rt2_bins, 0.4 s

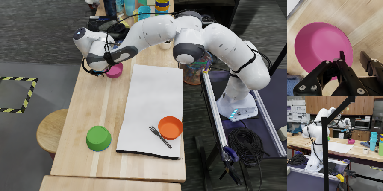R 676 -222 43, -21 -18 -96, 74 62 -27, 36. Camera 515 693 1012, -4 -60 -80, -100 7 0

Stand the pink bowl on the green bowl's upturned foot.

0 128 128 128 128 128 128 151
